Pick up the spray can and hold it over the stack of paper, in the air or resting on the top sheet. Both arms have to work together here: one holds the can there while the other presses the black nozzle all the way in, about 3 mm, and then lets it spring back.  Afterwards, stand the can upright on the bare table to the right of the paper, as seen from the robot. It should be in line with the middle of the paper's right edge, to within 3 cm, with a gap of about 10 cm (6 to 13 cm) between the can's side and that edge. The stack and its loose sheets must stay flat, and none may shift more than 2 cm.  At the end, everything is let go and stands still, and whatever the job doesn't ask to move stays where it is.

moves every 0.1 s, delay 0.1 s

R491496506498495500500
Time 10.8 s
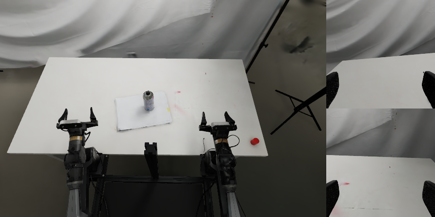C561 R567683346498512599600497502100 L407679346481502598597517518100

R481491512497490500500
R472486519497486500500
R466480523498485500500
R467480523499486501500
R466484524499486501500
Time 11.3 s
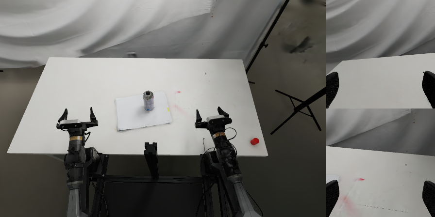C561 R558682351483520596598497518100 L407679346481502598597517518100

R464489524498487501500
R462491525498487501500
R472491519500491501500
R472494518500491500500
R468498518499491500500
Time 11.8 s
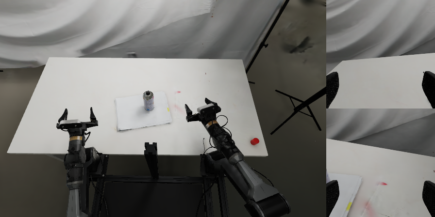C561 R545681359466526590594499535100 L407679346481502598597517518100

R462500521499489500500
R471498516500492500500
R471500515500493501500
R466505514500492500500
R461508515499490500500
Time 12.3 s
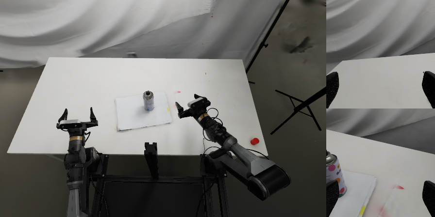C561 R531685366454532583588500548100 L407679346481502598597517518100

R471504513501493500500
R471506511501494500500
R467510509500493500500
R462514510500492500500
R472508509500494500500
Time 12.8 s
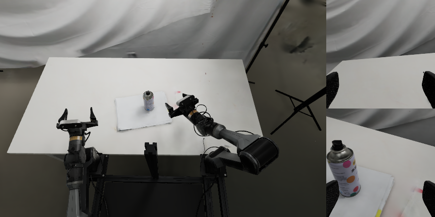C561 R519691369447536577583500556100 L407679346481502598597517518100

R472510507501494500500
R471513505500494500500
R470515504500494500500
R473512504501495500500
R482505505502497501500
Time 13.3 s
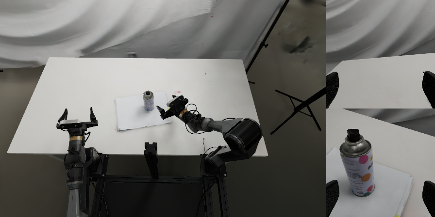C561 R508699370441539571577501564100 L407679346481503598597517518100

R485503504502497501500
R487504503
R486504502501497500500
R488503502
R490502503
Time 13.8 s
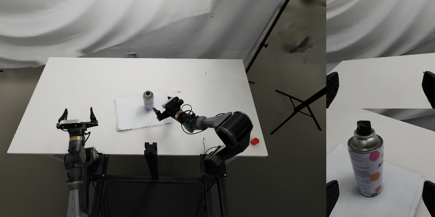C561 R503703370439540568574500567100 L407679346481503598597517518100

R490502503502498501500
R490502503
R490501503501498501500
R492499503
R494498503
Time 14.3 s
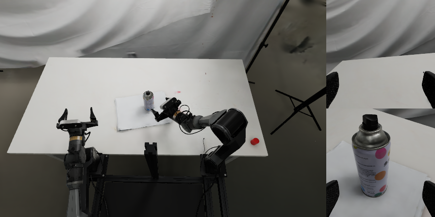C561 R500705370438541567573500568100 L407679346481503598597517518100

R495498502
R496498502
R496498502
R496497502
R497497502
R497498501
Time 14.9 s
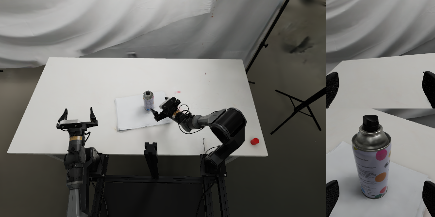C561 R499705370437541567573500568100 L407679346481502598597517518100

R498499501
hold
hold
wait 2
R490508506
R480516513500499500500
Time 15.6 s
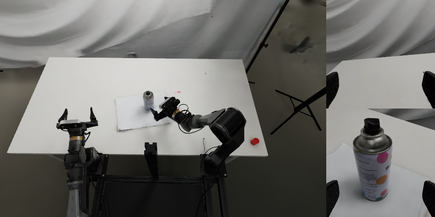C561 R499705371437540566573500569100 L407679346481502598597517518100

R474520518
R476518519501499500500
R479514517
R485510514
R488508512
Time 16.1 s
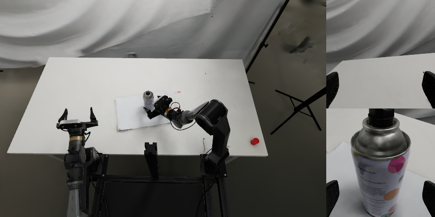C561 R489713377435540565571500571100 L407679346481502598597517518100

R491507511
R492505510
R494504508
R495504507
R496504507
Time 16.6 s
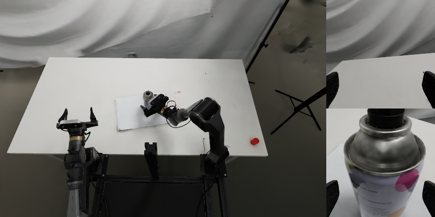C561 R484715381435539565570500571100 L407679346481502598597517518100

R496504507
R497504506
R499504504
R501504502
R502503501
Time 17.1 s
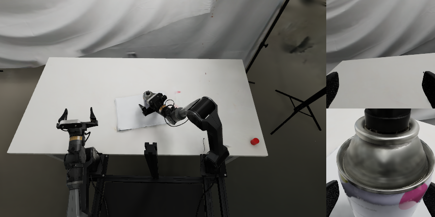C561 R482716383435539565570500571100 L407679346481502598597517518100

R502503501
R503503501
R503503501
R502503500
R502502500
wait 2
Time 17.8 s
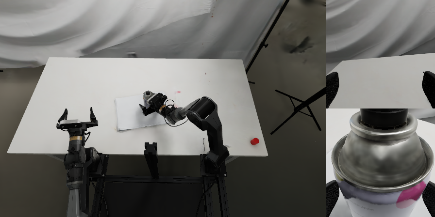C561 R482717383436540565571499570100 L407679346481502598597517518100

hold
R500500500500500500460
R500500500500500500460
R500500500500500500460
R500500500500500500460
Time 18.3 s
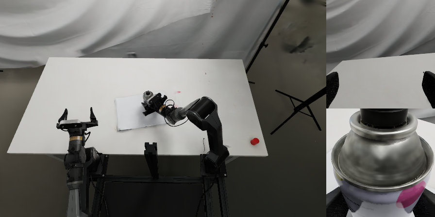C561 R482717383436540565571499570063 L407679346481502598597517518100

R500500500500500500460
R500500500500500500460
R500500500500500500460
R500496501
R499492501
R498488502
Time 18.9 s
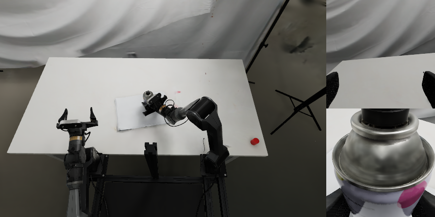C561 R482717383436540565571499570061 L407679346481502598597517518100

R497483502
R497484502
R497485503
R497485503502500503490
R497485503503500503490
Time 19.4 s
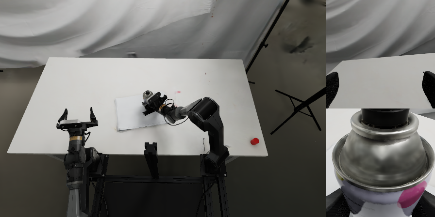C561 R483717383437544564571499570061 L407679346481502598597517518100

R496485503503500503490
R496485503503500503490
R497486504503500503490
R497487504503500503490
R497489503502500503490
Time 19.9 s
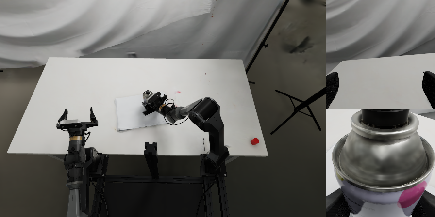C561 R483716383437544564571499570061 L407679346481502598597517518100

R497492502502500502490
R498495501
R499497501
R500498501
hold
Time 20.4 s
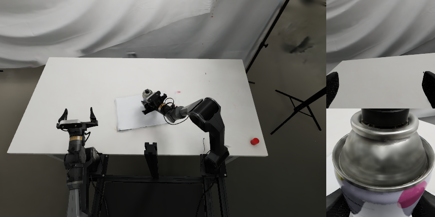C561 R482714384436542565571499570061 L407679346481502598597517518100

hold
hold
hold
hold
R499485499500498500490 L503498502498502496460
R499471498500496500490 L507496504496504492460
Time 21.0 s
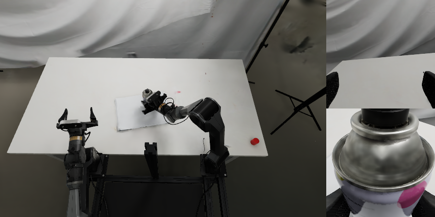C561 R482713384436541565571499570061 L407679346481503598597517518093

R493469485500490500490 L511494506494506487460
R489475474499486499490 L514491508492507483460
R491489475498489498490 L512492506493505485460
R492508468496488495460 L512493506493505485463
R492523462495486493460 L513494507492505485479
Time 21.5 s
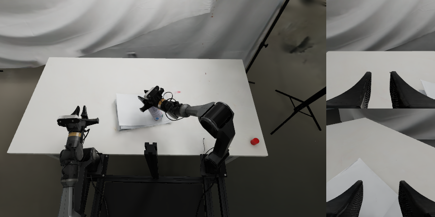C561 R476693378424531558560500580023 L411677348489514598599502510004

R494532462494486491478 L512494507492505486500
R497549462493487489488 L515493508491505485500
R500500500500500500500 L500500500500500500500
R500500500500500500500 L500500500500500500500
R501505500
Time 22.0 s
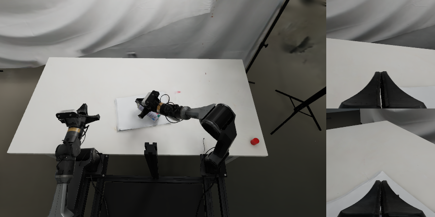C561 R471693370417529547549499587000 L414676350495522597599491507000

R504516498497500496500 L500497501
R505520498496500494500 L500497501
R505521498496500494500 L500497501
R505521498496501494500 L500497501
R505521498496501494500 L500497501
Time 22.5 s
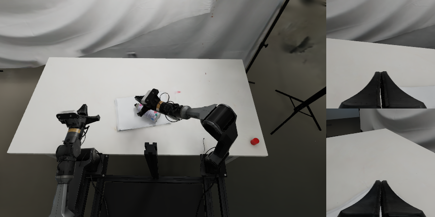C561 R471690370416526548549499587000 L414676350495522597599492507000

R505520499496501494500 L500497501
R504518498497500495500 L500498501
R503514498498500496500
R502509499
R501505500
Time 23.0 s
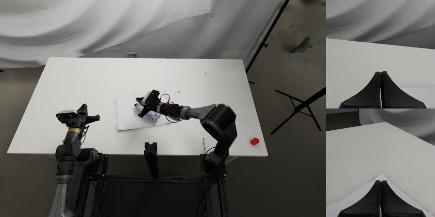C561 R472694370418531547550499587000 L414676350495522597599492507000

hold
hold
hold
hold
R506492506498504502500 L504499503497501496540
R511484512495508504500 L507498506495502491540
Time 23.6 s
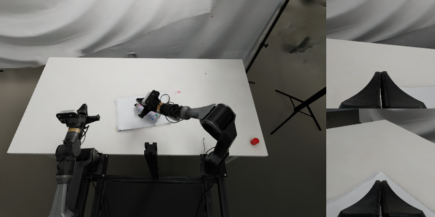C561 R472695370418532547550499587000 L414676350495522597599492507006

R519475518491513507500 L512499509491502486540
R524465522489517511500 L517502510487503482540
R518470517492514509500 L514503507489503486540
R518469516492514510500 L515504507488502486540
R521467516490515511500 L518505509486502484523
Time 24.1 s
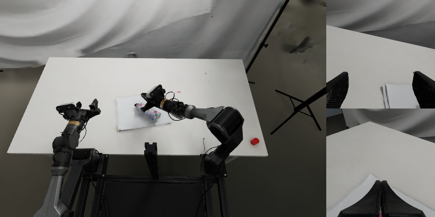C561 R480688375425533557563513576000 L418674354503534594597476506091

R525464517488517514500 L522505511484502481509
R526463516487517515500 L523506511483501481500
R526465512486516515500 L523507511482501482500
R526467510486516516500 L524508511481500483500
R525470507485515516500 L526509511480501485500
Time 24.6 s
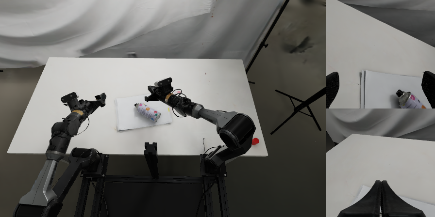C561 R489679380433534566574534558000 L426675360514550585589456511099

R524471505485515516500 L528509510479500484500
R523472501484514516500 L528511509479499485500
R523473499485514516500 L530512508479498485500
R525474495484513515500 L531513508478497486500
R527475493483513514500 L531514507477497486500
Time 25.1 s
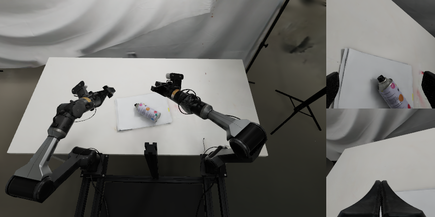C561 R499672381441538571575557532000 L437678366525567569578444526099

R527478490482513513500 L533515506477497488500
R526481487482513513500 L534516504477497489500
R525485485482513512500 L535518503476496490500
R525488485482513511500 L535518501476495491500
R524491484482513509500 L536519500475495492500
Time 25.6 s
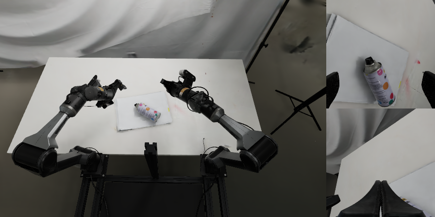C561 R510668376448549570568573500000 L450685370533582547567444549099

R523493483482513508500 L536521498475495493500
R521496481482514508500 L536523496475495494500
R521498481482514507500 L536524494475495496500
R520500481482514506500 L536525491474494497500
R519501481483513505500 L535524489475494498500
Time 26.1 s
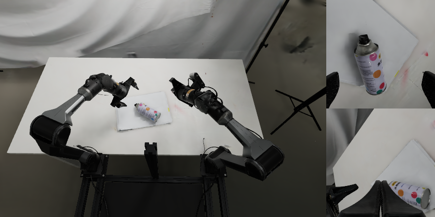C561 R519669368456563564559574467000 L465694372537590522559459569099

R513498487489509504500 L524517489482496499500
R511498488490508503500 L521514489484497500500
R509497489491508503500 L519513489485497501500
R508497489491508503500 L519513488486497501500
R507496490493507503500 L516512487487497501500
